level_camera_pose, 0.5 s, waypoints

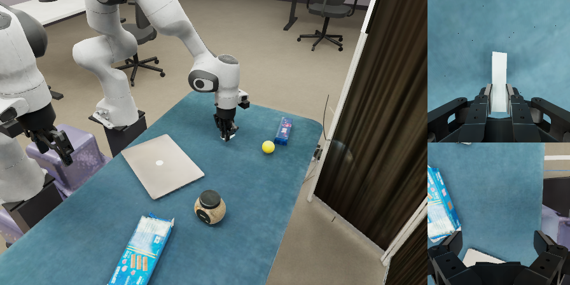R -392 481 524, 0 100 1, -86 0 51, 85. L 46 727 915, -1 100 0, 61 0 -79, 16. Camera 782, 0 64 77, 100 0 0
R402620381500600501414500551085 L511682479499600500561500421016

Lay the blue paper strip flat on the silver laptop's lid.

L499681469500600500553500415006
